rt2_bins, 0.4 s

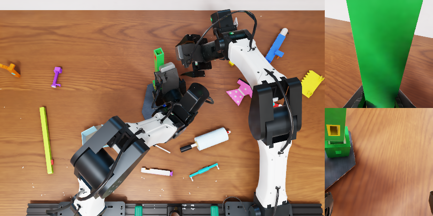R 488 -27 95, 12 72 -68, 92 18 35, 92. L 419 46 130, 89 38 -27, 39 -92 0, 22. Camera 29 36 909, 33 0 -94, 0 -100 0

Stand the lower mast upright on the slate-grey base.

0 128 128 128 128 128 128 0 128 128 128 128 128 128 255
